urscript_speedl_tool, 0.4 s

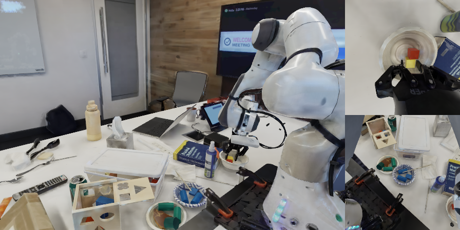R 341 596 1015, -14 99 9, -99 -14 6, 48. Camera 632, 1 33 94, 100 -3 0

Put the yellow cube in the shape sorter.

speedl(in_tool([0.001, 0.000, -0.001, -0.01, 0.00, 0.00]), a=5)
rq_move(231)
